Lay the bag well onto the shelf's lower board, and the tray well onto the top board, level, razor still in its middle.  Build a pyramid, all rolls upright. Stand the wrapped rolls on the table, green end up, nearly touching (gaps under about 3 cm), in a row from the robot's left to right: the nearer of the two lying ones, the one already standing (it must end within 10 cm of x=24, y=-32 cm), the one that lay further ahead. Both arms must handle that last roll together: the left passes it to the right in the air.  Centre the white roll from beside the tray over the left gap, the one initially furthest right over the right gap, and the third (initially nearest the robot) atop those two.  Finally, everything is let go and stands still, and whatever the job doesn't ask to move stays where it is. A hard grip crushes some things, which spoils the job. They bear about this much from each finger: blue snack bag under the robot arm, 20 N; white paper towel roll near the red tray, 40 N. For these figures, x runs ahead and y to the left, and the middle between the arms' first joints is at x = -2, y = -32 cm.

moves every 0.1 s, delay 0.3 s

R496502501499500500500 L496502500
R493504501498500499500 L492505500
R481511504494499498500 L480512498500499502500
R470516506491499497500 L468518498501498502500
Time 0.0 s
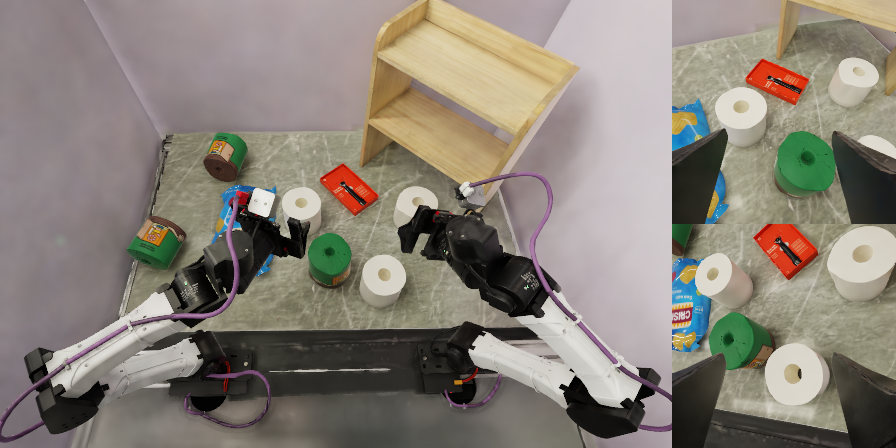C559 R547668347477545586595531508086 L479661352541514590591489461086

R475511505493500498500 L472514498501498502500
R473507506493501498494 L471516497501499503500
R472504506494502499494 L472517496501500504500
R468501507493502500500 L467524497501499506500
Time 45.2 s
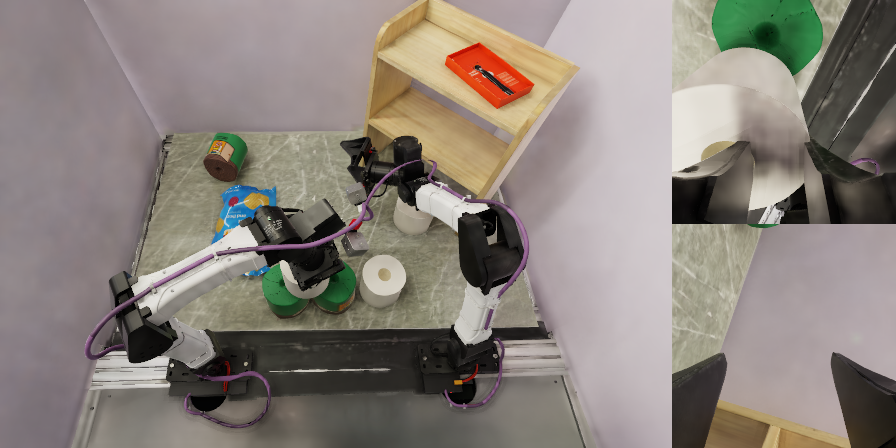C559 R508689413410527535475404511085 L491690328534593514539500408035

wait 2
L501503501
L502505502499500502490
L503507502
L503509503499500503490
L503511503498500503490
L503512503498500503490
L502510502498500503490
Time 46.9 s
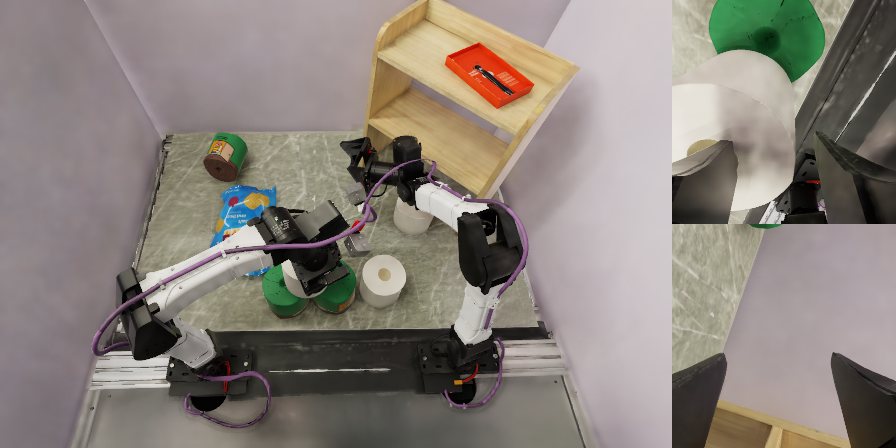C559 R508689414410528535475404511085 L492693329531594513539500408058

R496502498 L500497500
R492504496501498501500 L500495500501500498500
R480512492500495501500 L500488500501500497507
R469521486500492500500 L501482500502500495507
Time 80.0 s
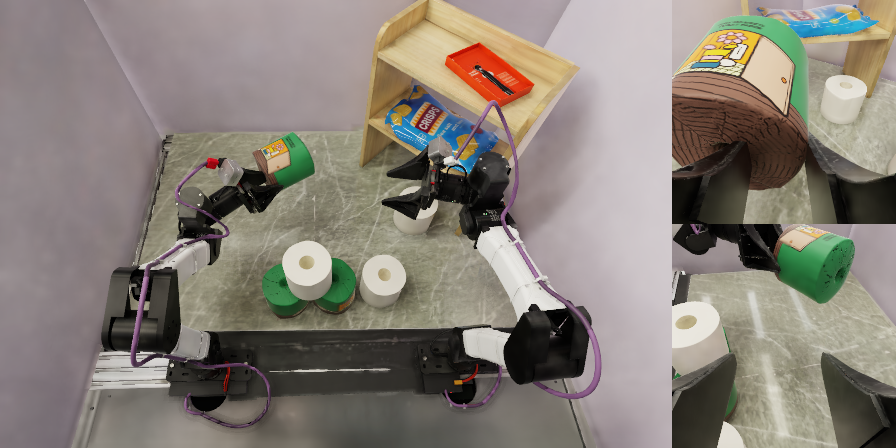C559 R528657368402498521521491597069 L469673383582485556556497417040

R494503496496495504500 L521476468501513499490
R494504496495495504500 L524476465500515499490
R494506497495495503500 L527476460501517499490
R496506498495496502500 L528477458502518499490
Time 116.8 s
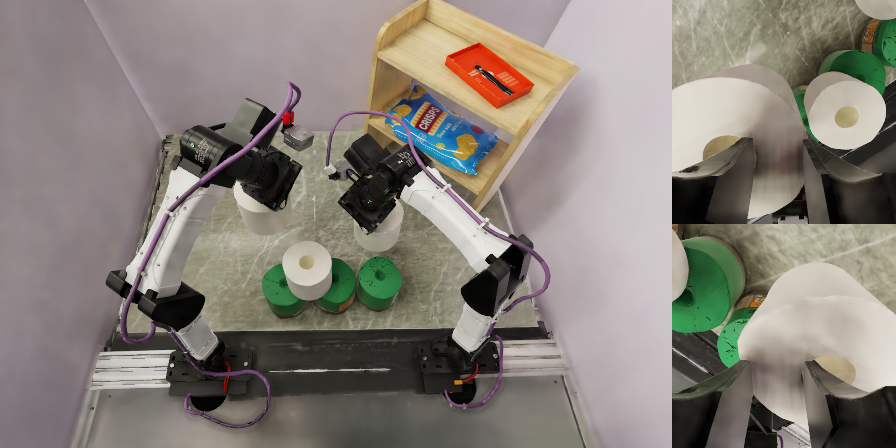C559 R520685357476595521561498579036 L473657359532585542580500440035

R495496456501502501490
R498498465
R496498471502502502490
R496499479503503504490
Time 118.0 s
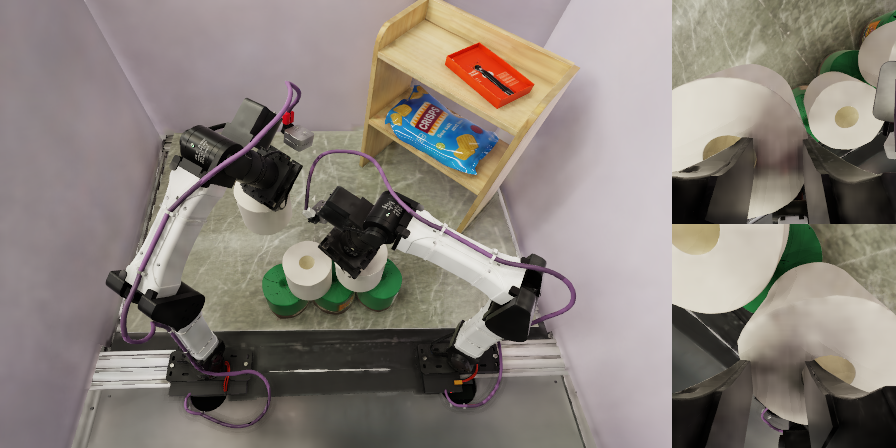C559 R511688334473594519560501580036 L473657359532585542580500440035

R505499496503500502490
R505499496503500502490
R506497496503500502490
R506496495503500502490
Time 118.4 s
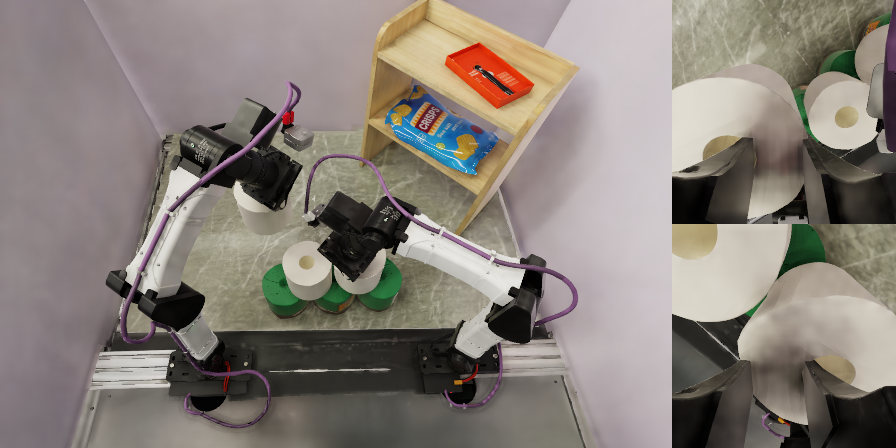C559 R511691334472594520560501580036 L473657359532585542580500440035

R507494495503500502490
R507493495503500502490
R507493495503500502490
R507493495
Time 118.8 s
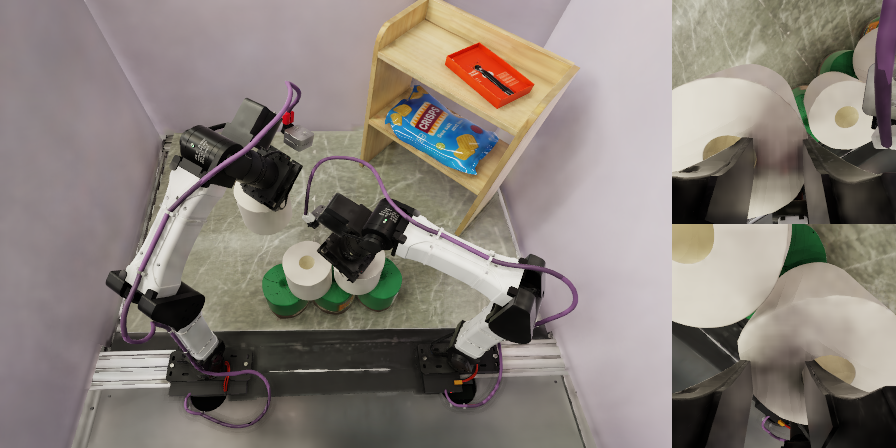C559 R510692334472594520560501580036 L473657359532585542580500440035

R506494496
R503496498
hold
R501503500
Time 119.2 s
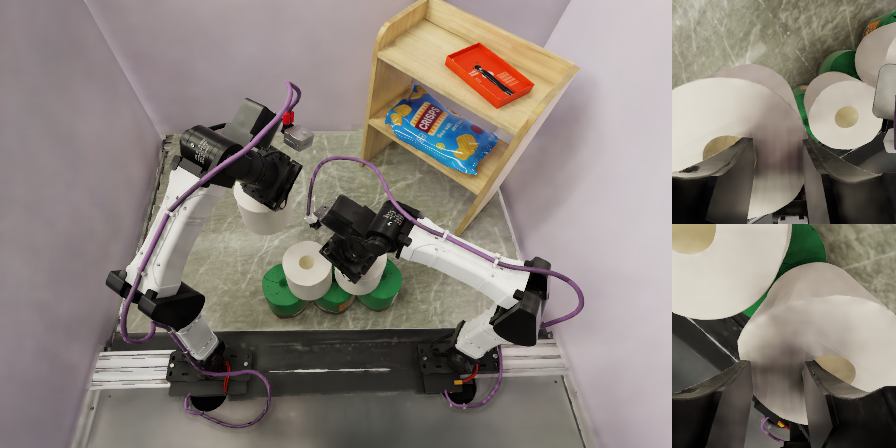C559 R512690333469593522560501580036 L473657359532585542580500440035

R500503500
R499502500
R499502500
R499502500
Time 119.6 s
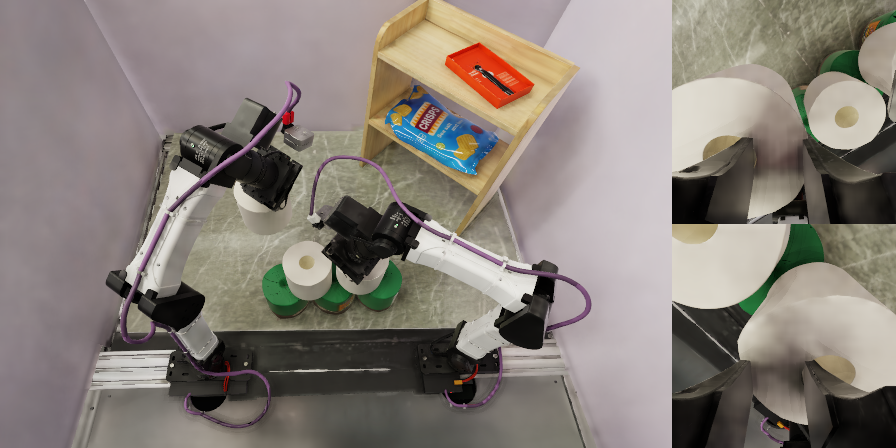C559 R512689333469592523560500580036 L473657359532585542580500440035

R499502500
hold
hold
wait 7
R499502500499500499490
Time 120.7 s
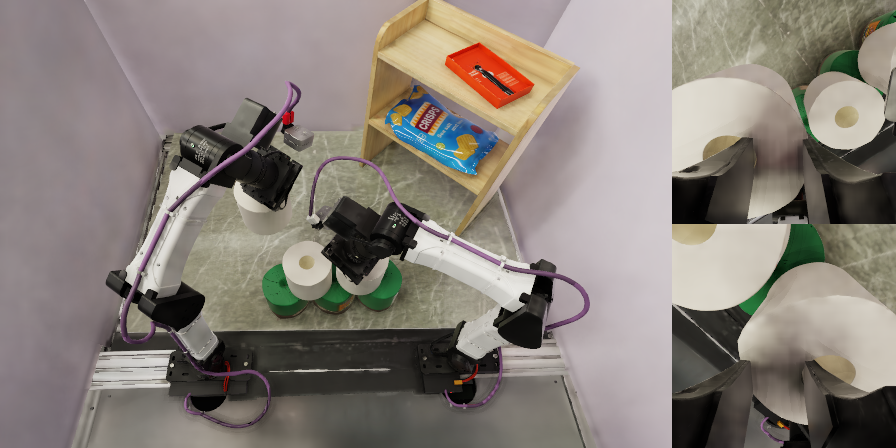C559 R512690333470593523560500580036 L473657359532585542580500440035

R498505499
R497509499498500498490
R496510499498499497490
R497511499498500497490
R498512500498500497490
R498510500
R499511500499500498490
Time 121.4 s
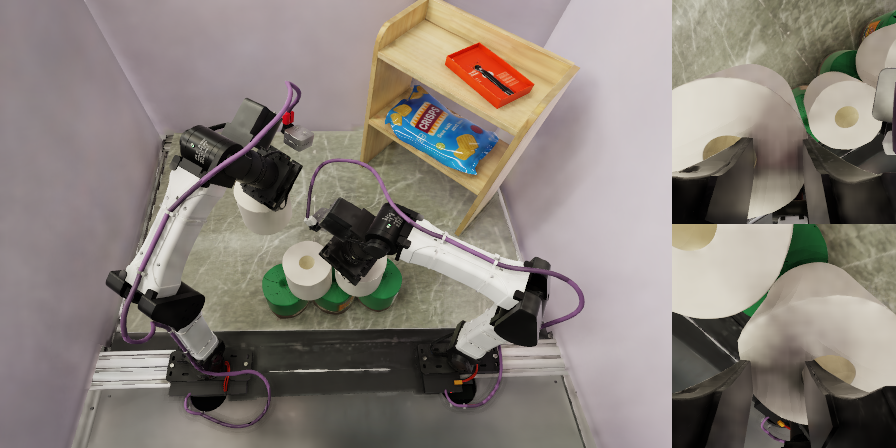C559 R511693332473594521560500580036 L473657359532585542580500440035

R499511500
R499510500
R500509500498500498523
R500509500498500498523
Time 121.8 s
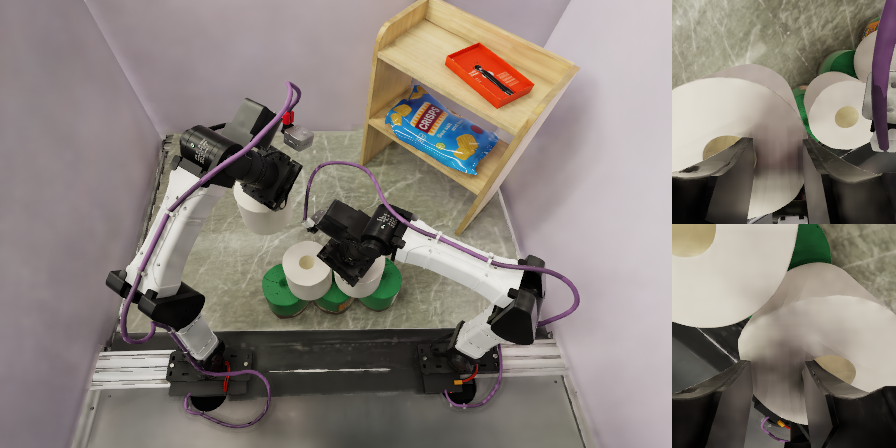C559 R511694332473594521560499580036 L473657359532585542580500440035

R500509500498500498520
R502507499498500498500
R503505498
R503503498
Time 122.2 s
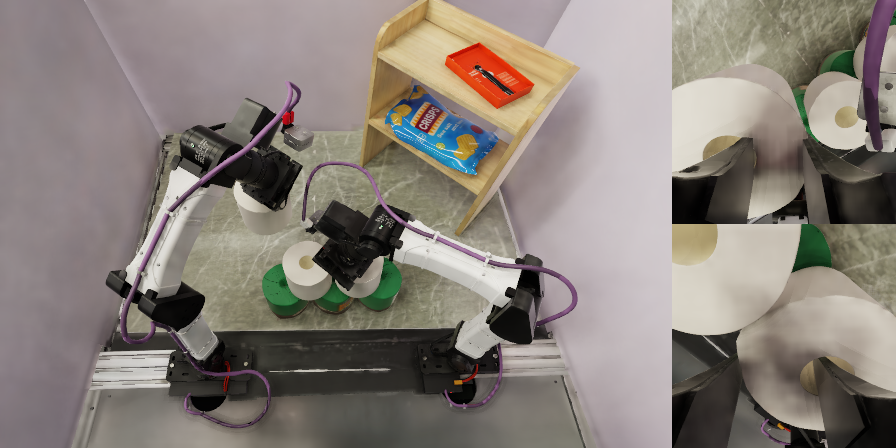C559 R510695333473594521560499580058 L473657359532585542580500440035

R503503498
R503499499
R502496499499500500500
R502489499501500502506
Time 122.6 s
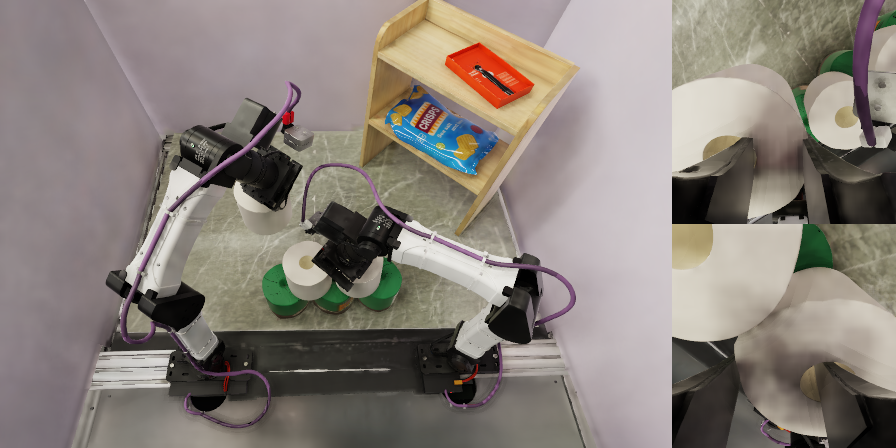C559 R510696333474594521560499580058 L473657359532585542580500440035

R501481498502500503506
R502469499503500505507
R502457500504501507500
R508446505504504508500 L502499499500501500490
R514441508504507508500 L505498497501502499490
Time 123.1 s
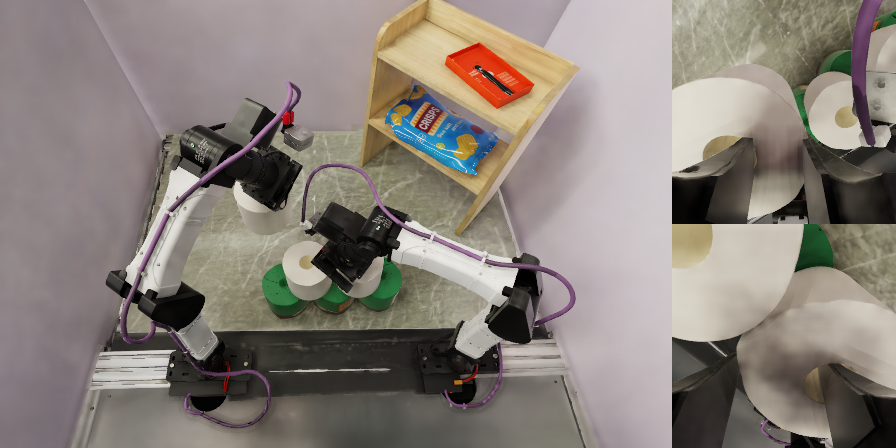C559 R510696332474595520560499580064 L473657359532585542580500440035

R527449513503512506500 L511496492503505498490
R538458518502515504500 L517494487505508496490
R539468516501514503500 L519493486506508495490
R540473517502514503500 L524489485507510494490
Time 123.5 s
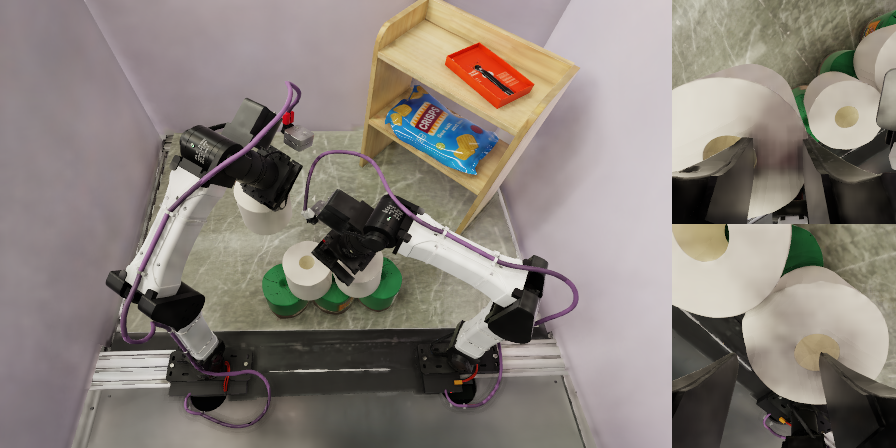C559 R511684335471593524563500578066 L473657358532585541579500439035

R539476518502513503500 L528486485508511493490
R541478521503513504500 L533486483508512493490
R543481523503513504500 L537489479507513493490
R542484523504512504500 L538490477506513494490
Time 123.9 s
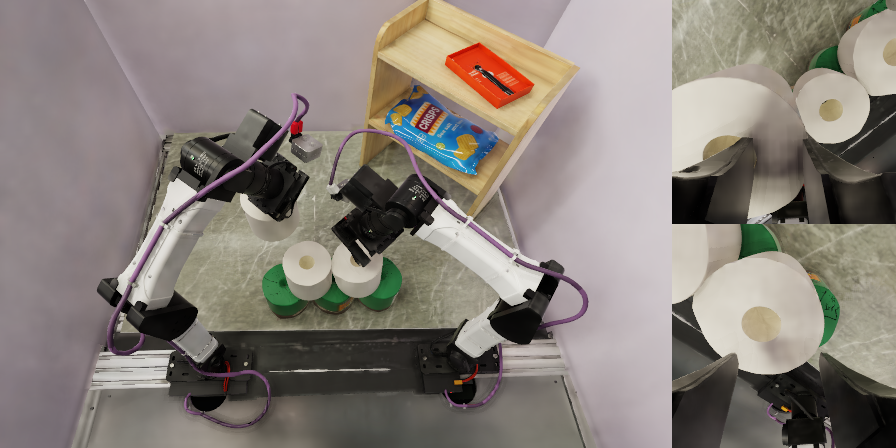C559 R523680342476593527575500566066 L479655352539582542573500432035

R537487519504510503500 L537491478505512494490
R536492517503509502500 L537495478503512496490
R535496517503509502500 L537499478502511498490
R528497514503507502500 L532501483501508499490
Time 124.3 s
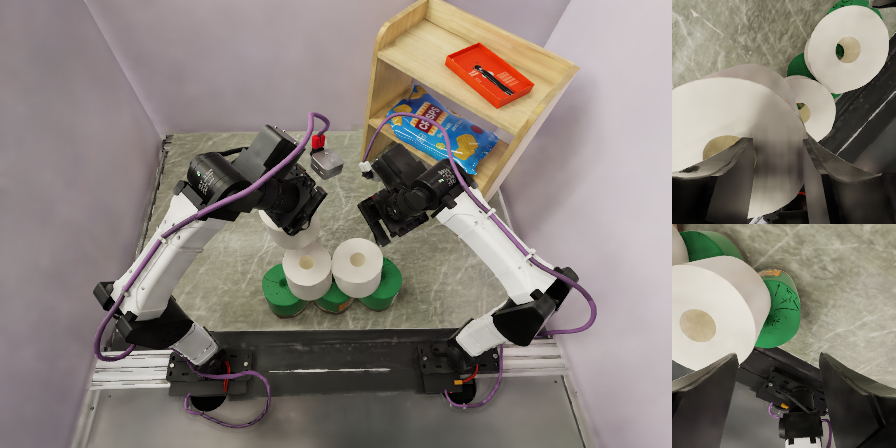C559 R536678352481593532586500551066 L490653342549579538560501420035

R526497516504507503500 L534504484500508501490
R522495516505505503500 L533506489499507502490
R518493514505504503500 L528504492500505501490
R517493513506504503500 L523507492499505503490
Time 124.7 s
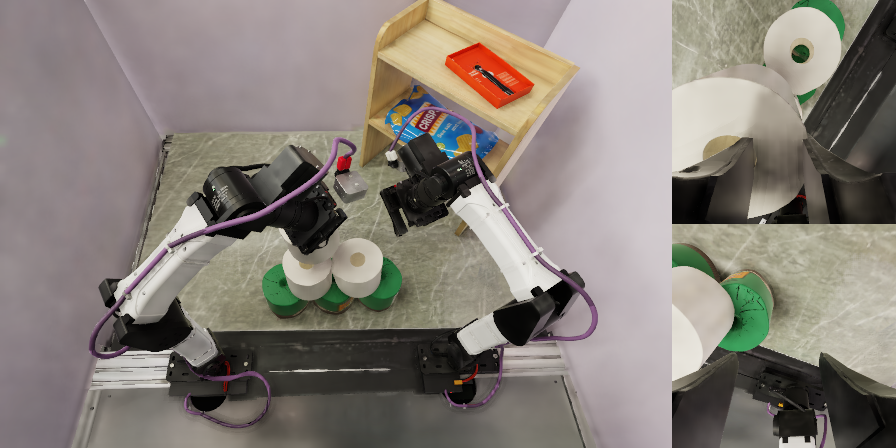C559 R547680357486594532592500539066 L499654333553579530548501412035

R513493511505503503500 L518507493498504503490
R509494509505501503500 L515505497499503503490
R507492507505501502500 L513509498499503503490
R503492505505499502500 L509511499499503503490
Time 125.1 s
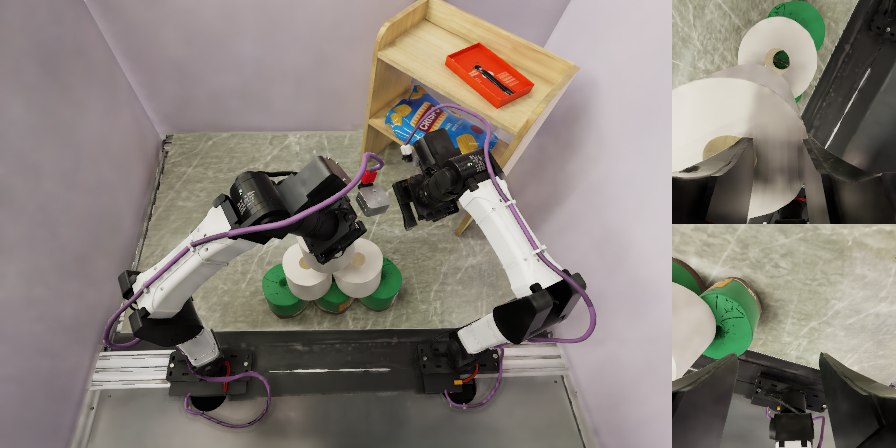C559 R552681361488594533594500534066 L505656330553581526543501410035

R502492504505499502500 L507510499499502502490
R502492503504499502500 L506513500
R501492503504499502500 L507514500
R500491502504498502500 L507512501
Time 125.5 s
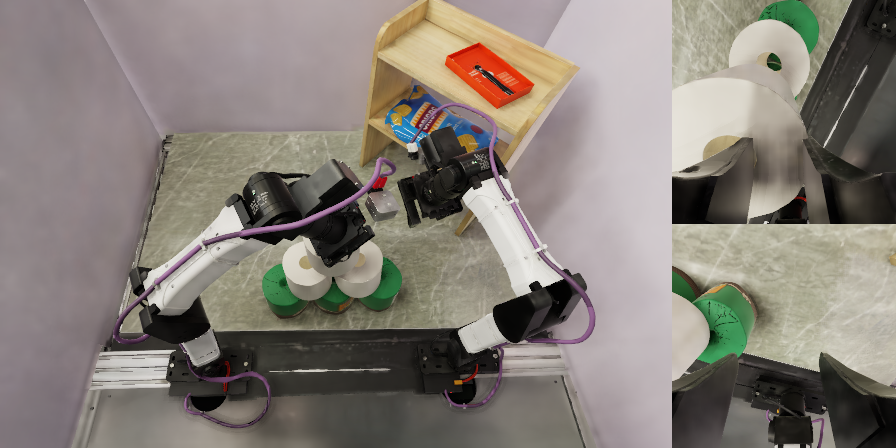C559 R554681362489593534595500532066 L507657330552582524541501409035

R499491502504498502500 L507504501501502497490
R500491502504498502500 L506499501502502496490
R500491502504498502500 L506497501502502495490
R500492502504499501500 L505497501502501496490
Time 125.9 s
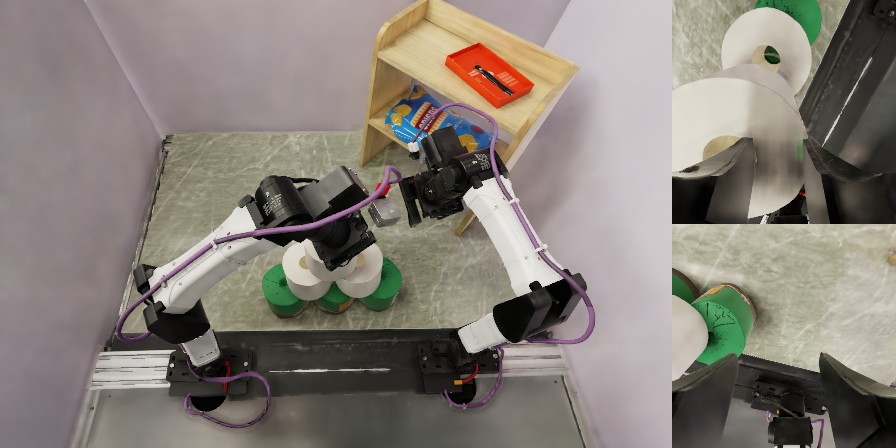C559 R554682362489593534595500531066 L507663330548585522541500409035

R499492501504499501500 L505498501502501497490
R499494501503500501500 L505497501502501497490
R499496501 L505497501501501497490
R499498501 L504497500501502497490
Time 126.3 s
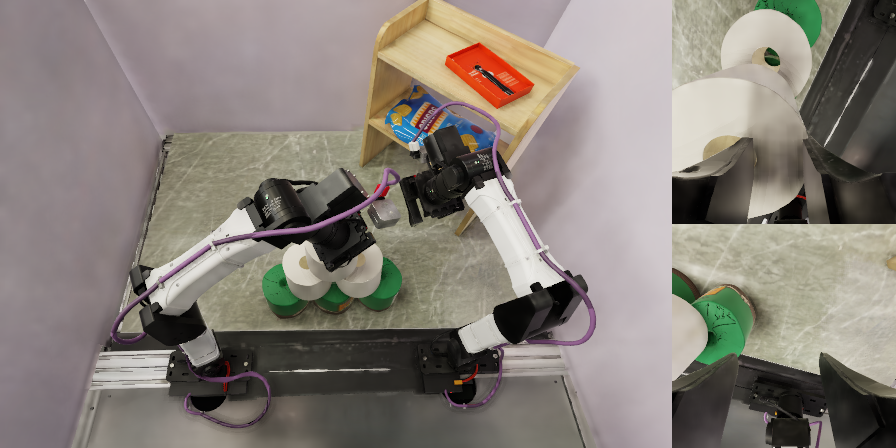C559 R555680363487592536595500533066 L507663330549584523541500409035

L504497500501502497490
L504497500
L503498500
L502499500
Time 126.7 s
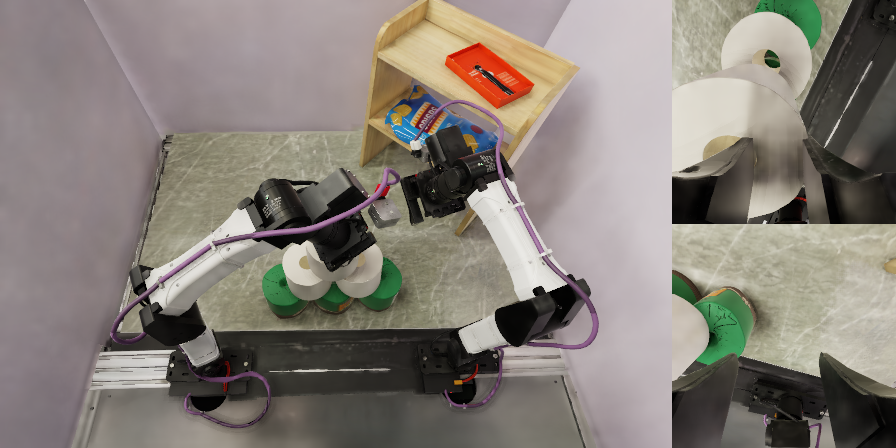C559 R555680363487592537595500533066 L508663330550584523541501409035

hold
hold
hold
hold
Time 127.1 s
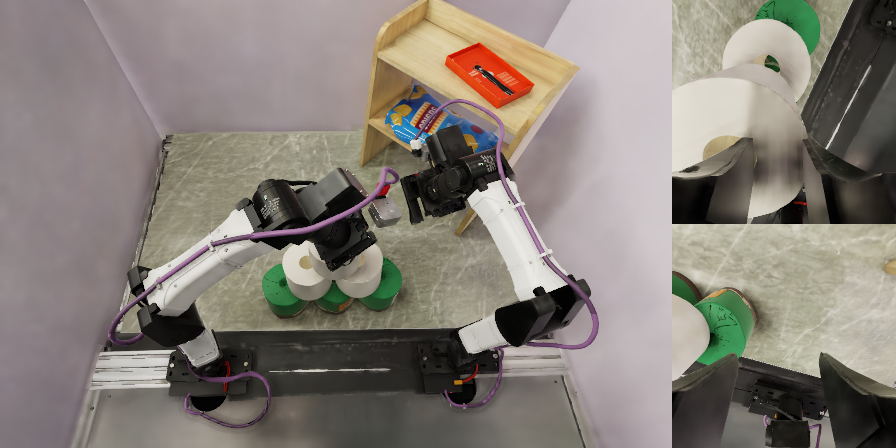C559 R555679363486591538594500533066 L509663330552582523540501408035

hold
L498503500500499502490
L497506501499499502490
L496509501499498503490
L495511502498498504490
L498510502499499503490
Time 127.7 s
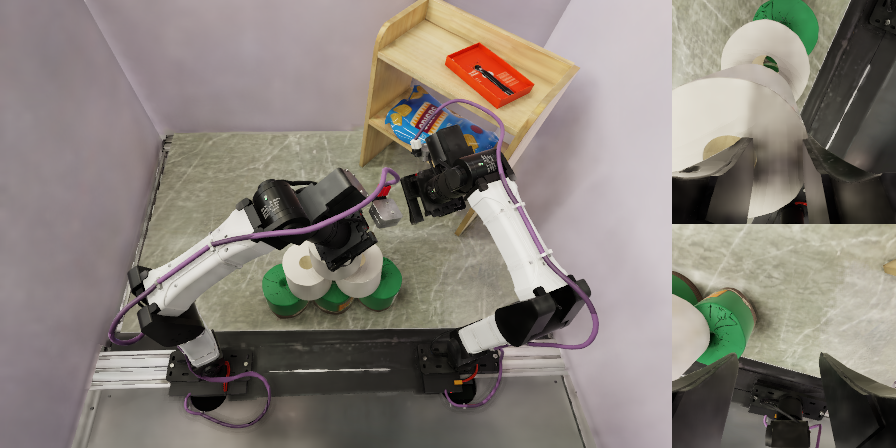C559 R555679363486591538594500533066 L509663330551583523539500408035

L499510503499499503490
L500511503499499503490
L500510503499499503490
L501507503
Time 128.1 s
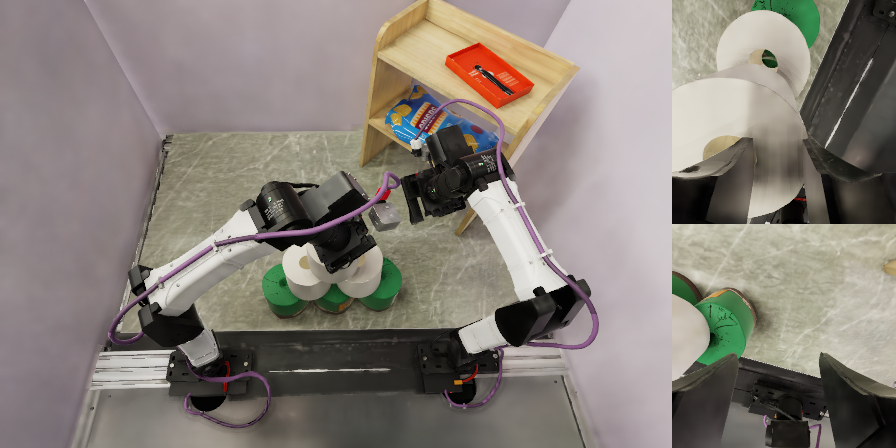C559 R555679363486591538594500533066 L508666329549585521539500408035

L501505503
L501504503500499501525
L500504503500499501525
L500504503500499501521
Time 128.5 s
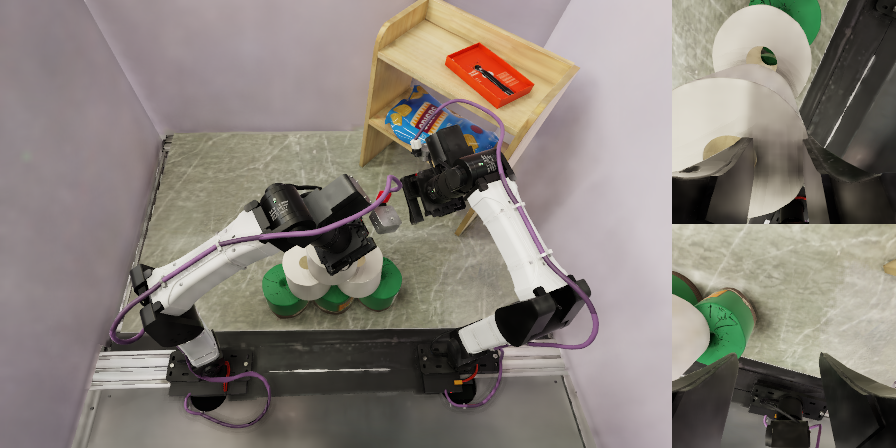C559 R555679363486591538595500533066 L508668329548585521539500408035

L499505502
L497505502499499503500
L497504501499499503500
L500500500500500500500
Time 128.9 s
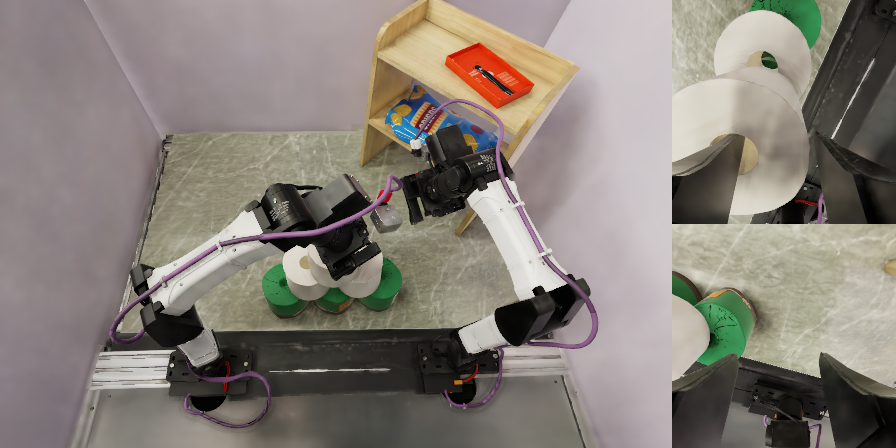C559 R555679363487592538595500533066 L509668330549585521539500408059

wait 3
L498503502499500502463
L497506503498499503463
L497506503498499503473
L497506502498499503489
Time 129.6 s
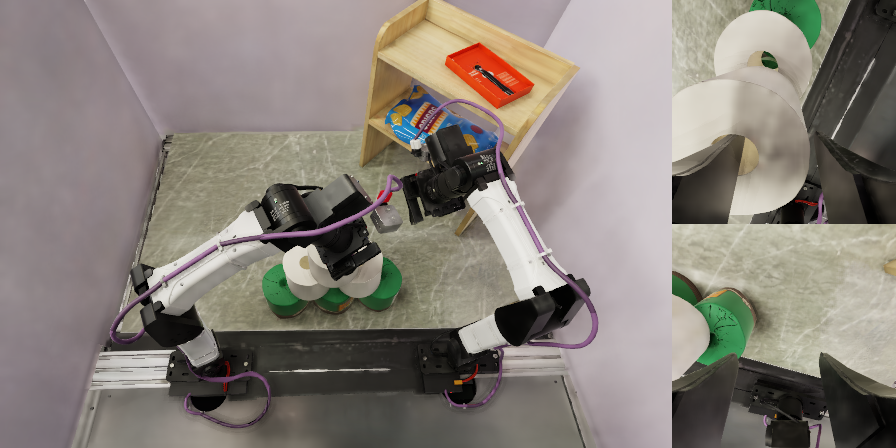C559 R555679363487592538595500533066 L509668330548585521539500408049

L498506502499499503526
L498506501499500503526
L498506501499500503522
L498506501499500503500
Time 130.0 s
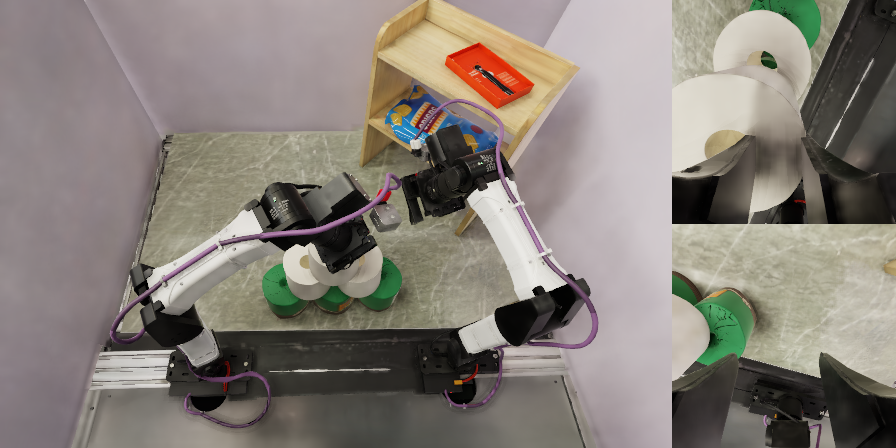C559 R555679363487592538595500533066 L508668330549585520540499408036

L498506501499500503500
L499506501
L500505500
L500500500
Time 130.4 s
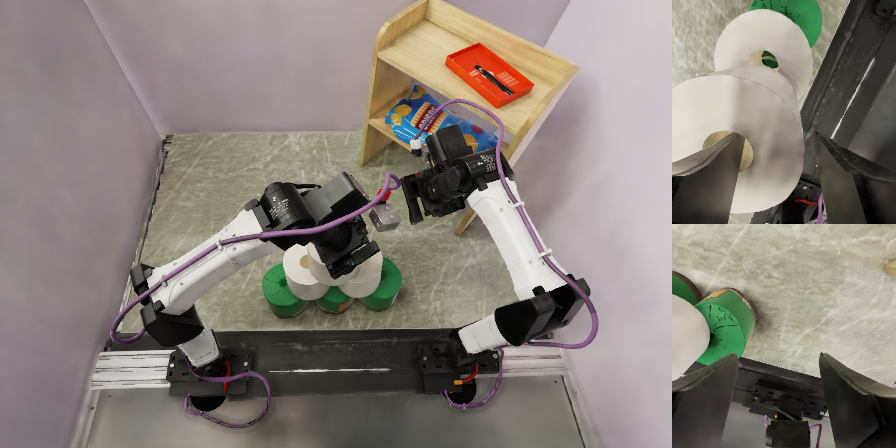C559 R555679363487592538595500533066 L508668330548586520540499408058

L499496500500500499500
L498488499501500497507
L498480499503499495507
L496469499504499493508
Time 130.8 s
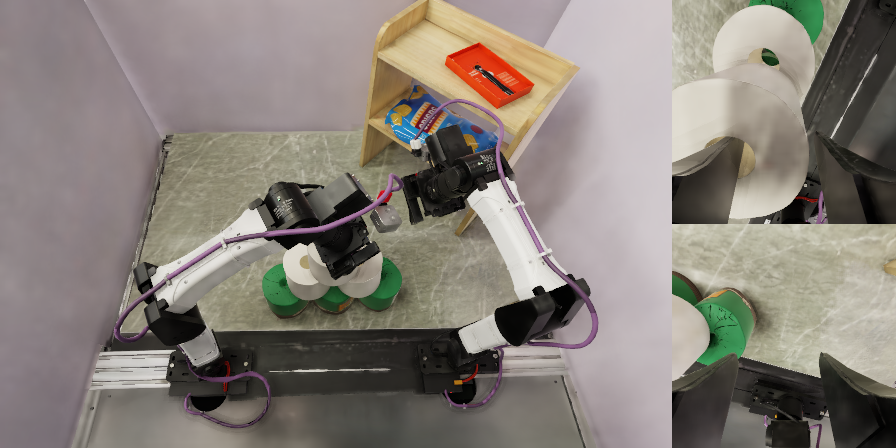C559 R555679363487592538595500533066 L508670330546587519539499408058

L495458499505498491500
L489454503505495490500
L483456507505492490500
L474467516504487492500
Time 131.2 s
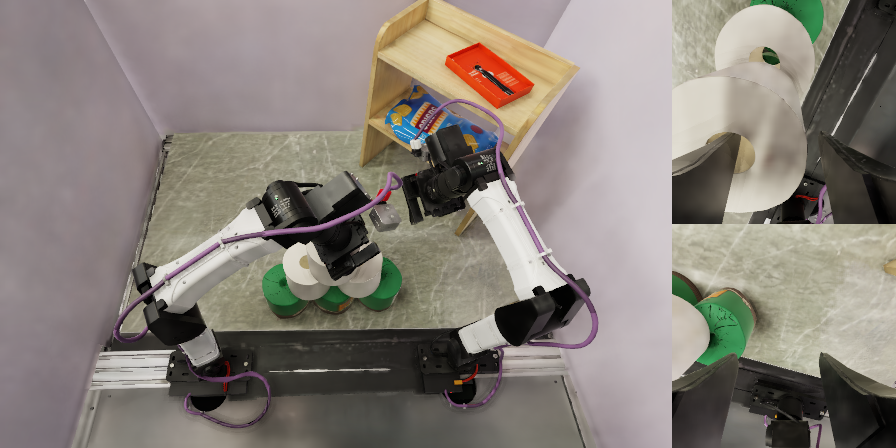C559 R555679363487592538595500533066 L507665330549585521540500408067

L467473522503484493500
L468475521503485493500
L467474522503485492500
L467475523504485492500
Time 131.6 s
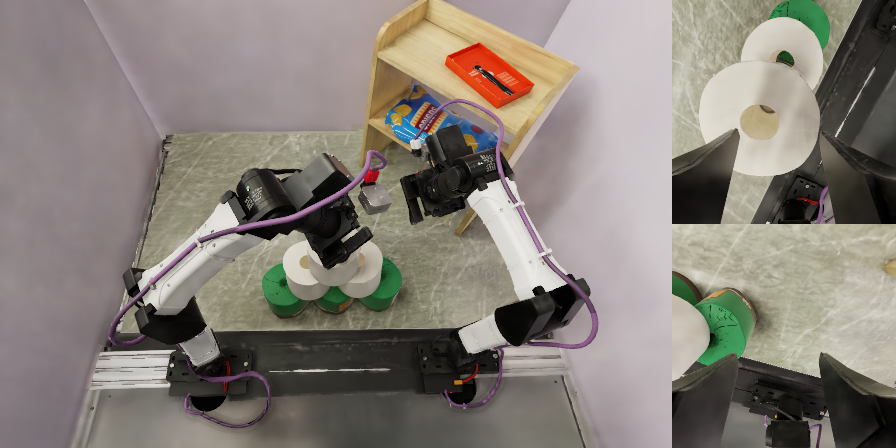C559 R555679363487592538595500533066 L502657335551581528547501412067

L469476523504486492500
L468479525504485493500
L470482523504487494500
L475484518504489494500
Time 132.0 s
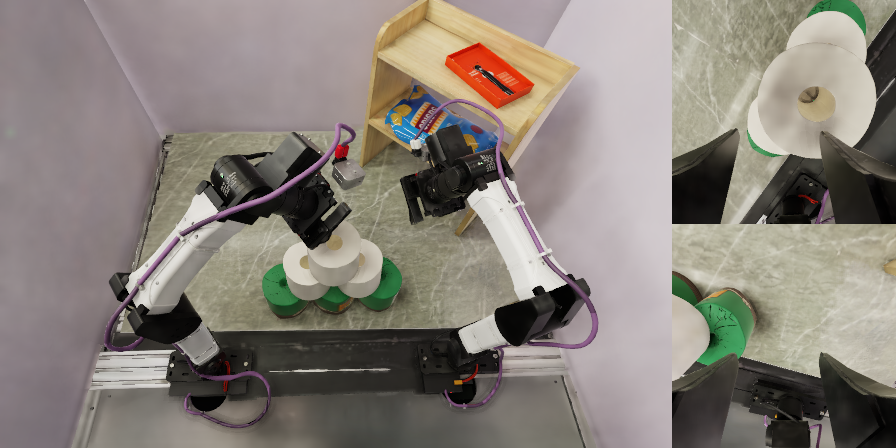C559 R555679363487592538595500533066 L492654345547580537561501421067

L479485515504491494500
L483486511504493494500
L486487510504494494500
L490489509504495495500
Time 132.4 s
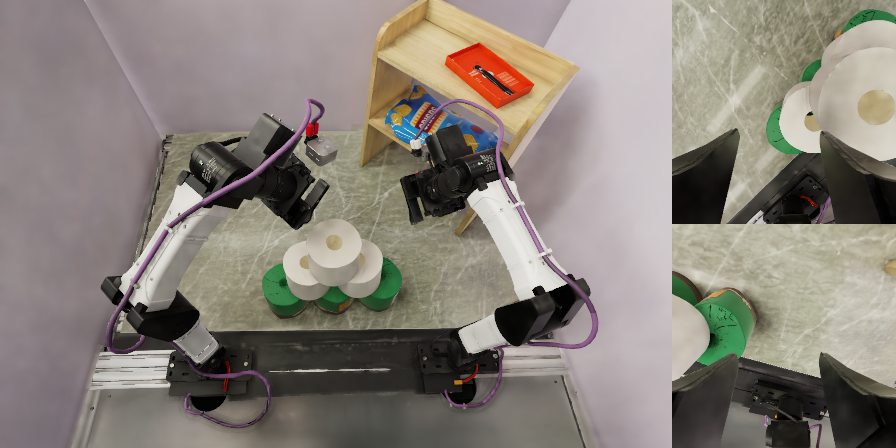C559 R555679363487592538595500533066 L483654353541580544572501430067

L494490507504497495500
L496490506504498495500
L497490506504498495500
L497489506505498494500
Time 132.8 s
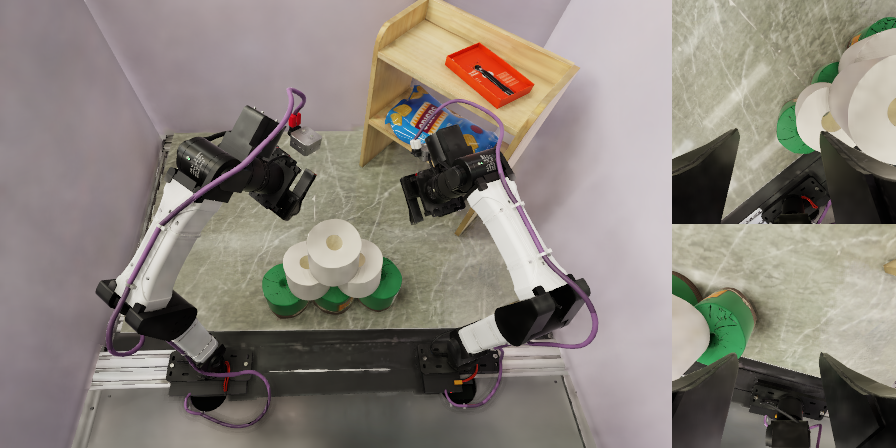C559 R555679363487592538595500533066 L477653356538579547576501436067

L498489505505499494500
L499489504505499494500
L499487504505500494500
L502486502505500494500
